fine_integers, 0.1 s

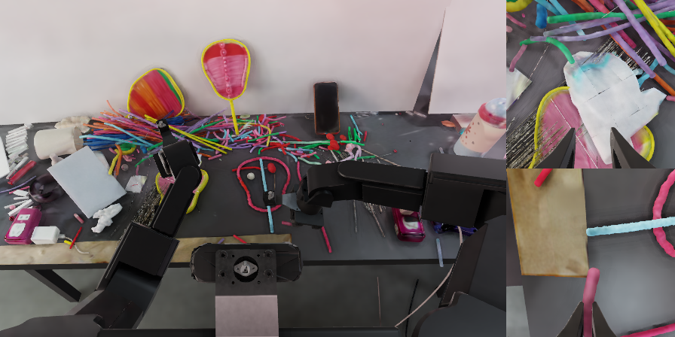R 381 -105 60, 4 23 -97, 100 -5 3, 6. L 562 215 90, 56 29 -78, 46 -89 1, 26. Camera -21 -14 745, 65 2 -76, -1 -100 -3
38103,-10458,6009,-21650,-20598,-2826,591,56216,21542,9030,-27393,-6779,-9772,2639

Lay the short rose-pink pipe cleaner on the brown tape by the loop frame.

36374,-6941,4238,-21335,-20555,-2642,0,57200,27336,8310,-26065,-8553,-9760,2774
